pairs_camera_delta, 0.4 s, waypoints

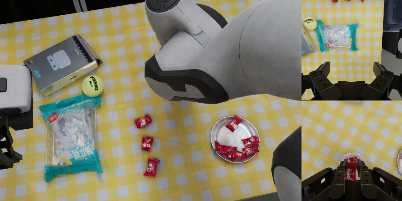R 101 -103 871, 24 25 94, 63 70 -35, 19. L -248 61 584, 2 39 92, 16 91 -39, 85. Camera 880, 0 -41 -91

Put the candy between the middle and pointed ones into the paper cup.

R: position x=-6 y=+12 z=+18 rotation rx=+11.8 ry=+11.0 rz=-4.3 grip=-19
